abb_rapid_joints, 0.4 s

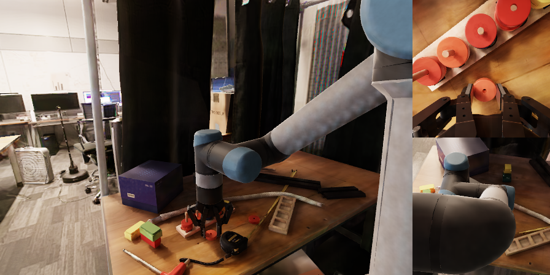R joints -181 -87 126 -129 -90 31, 429 125 22, 0 0 -100, -53 -85 0, 33. Camera -8 447 444, 79 -57 -24, -59 -81 -3
MoveAbsJ [-181.2,-86.6,126.0,-129.1,-89.9,30.8], vmax, fine, tool0;
g_MoveTo 32.8;

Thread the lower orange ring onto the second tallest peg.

MoveAbsJ [-181.1,-87.1,125.9,-128.9,-90.2,31.0], vmax, fine, tool0;
g_MoveTo 0.1;
